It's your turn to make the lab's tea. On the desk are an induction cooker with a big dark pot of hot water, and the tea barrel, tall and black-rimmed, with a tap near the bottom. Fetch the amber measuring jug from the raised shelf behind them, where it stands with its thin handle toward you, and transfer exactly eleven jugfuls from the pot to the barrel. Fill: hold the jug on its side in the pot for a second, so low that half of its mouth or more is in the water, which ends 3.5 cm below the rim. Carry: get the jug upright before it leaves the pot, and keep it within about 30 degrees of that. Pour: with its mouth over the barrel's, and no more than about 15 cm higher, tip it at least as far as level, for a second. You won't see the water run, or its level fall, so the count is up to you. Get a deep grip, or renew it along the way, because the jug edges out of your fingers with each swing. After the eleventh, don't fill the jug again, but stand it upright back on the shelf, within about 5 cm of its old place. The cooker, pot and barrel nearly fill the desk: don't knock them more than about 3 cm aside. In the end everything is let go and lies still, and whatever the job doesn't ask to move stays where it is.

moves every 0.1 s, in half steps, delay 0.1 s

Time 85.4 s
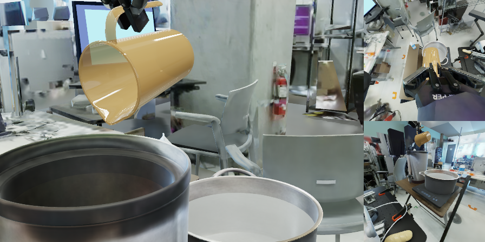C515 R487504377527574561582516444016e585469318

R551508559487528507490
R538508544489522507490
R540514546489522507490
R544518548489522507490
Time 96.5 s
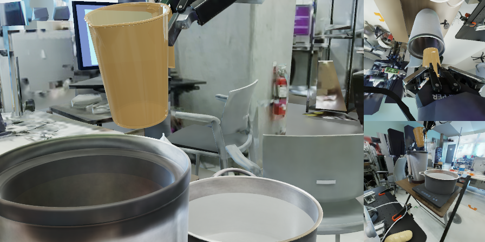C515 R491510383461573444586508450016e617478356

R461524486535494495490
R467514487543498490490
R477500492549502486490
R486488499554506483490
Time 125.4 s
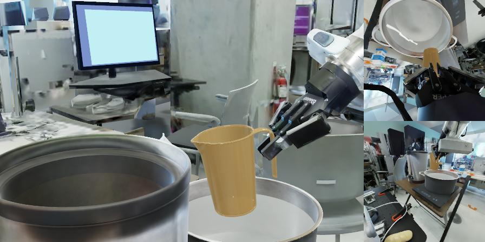C515 R530551412428566478526497403016e659472348

R458366522500458524490
R452364518500454522490
R443346513500446520490
R437338512504442518490
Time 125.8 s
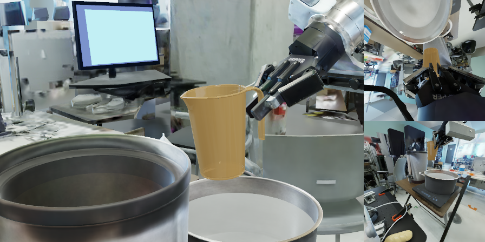C515 R524534408431561462545496411016e654474351

R436340514506442519490
R435374508508446517490
R435406504509450515490
R445440505507458515490
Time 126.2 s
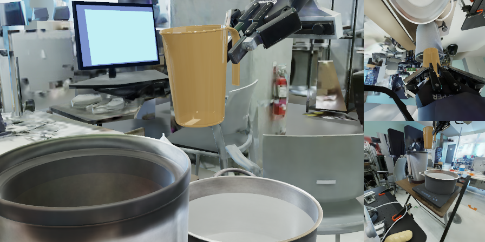C515 R513514402441561447568500426016e642478357

R446460499511464511490
R446470493513468507490
R443474487518470506490
R458478498514476505490
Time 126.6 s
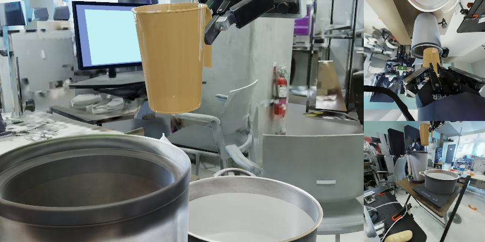C515 R503509395451564442579504438016e629480359

R458490494518480504490
R459502490520482502490
R453512482524482500490
R468508495520486500490
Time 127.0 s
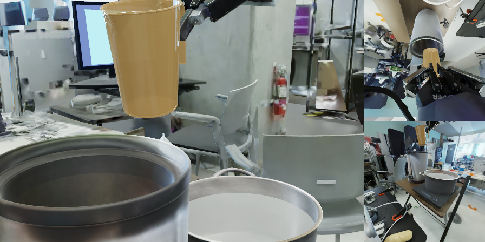C515 R495509387457570442584507446016e621480358

R465514493526490498490
R463520493532492497490
R461524490537492495490
R469514489545496490490
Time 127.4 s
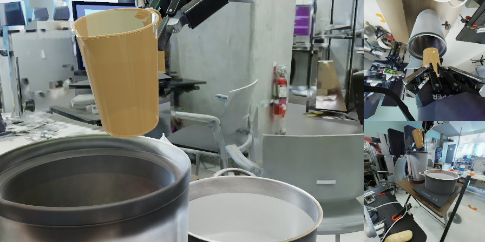C515 R488512380463577448587510452016e616478355

R478500494552500485490
R488488501556506481490
R493478505558510479490
R493476507558512479490
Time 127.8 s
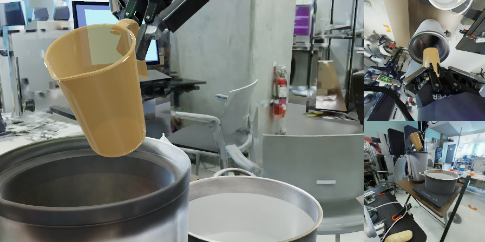C515 R484512374471590468588513455016e612471347

R495476510558512479490
R493478511556512477490
R493476511556512477490
R493476511554512477490
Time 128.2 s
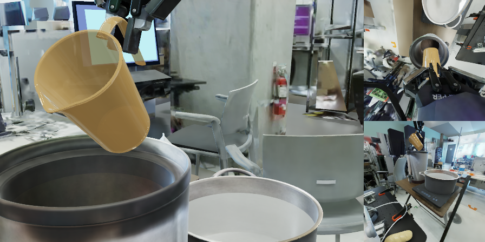C515 R482511370481598496588515455016e607465336

R497476508552512477490
R499474510551512475490
R499472512548510476490
R499472516536508483490
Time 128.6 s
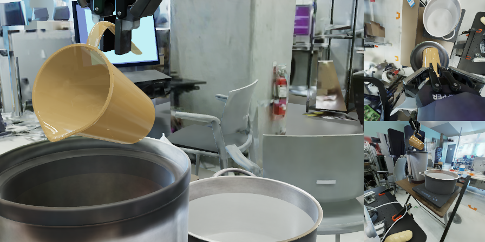C515 R481510367495597523588515456016e602462328

R497472516534510485490
R498474520538512481490
R496476522529510487490
R493480513532510485490
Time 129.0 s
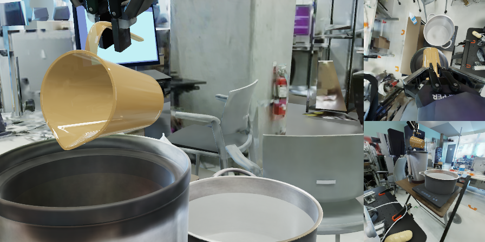C515 R482509366504591541588516456016e596463323

R491482511534510481490
R493486513540512478490
R487492509544512476490
R485496511530510485490
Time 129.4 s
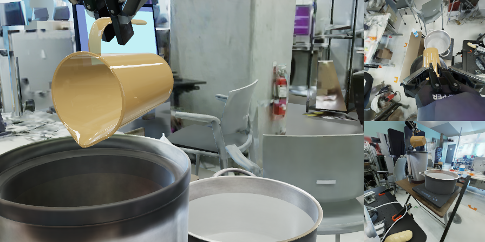C515 R483507366515579560589516457016e592464319

R485498513515508491490
R488496519504508498490
R492492523500508500490
R492494521498506500490
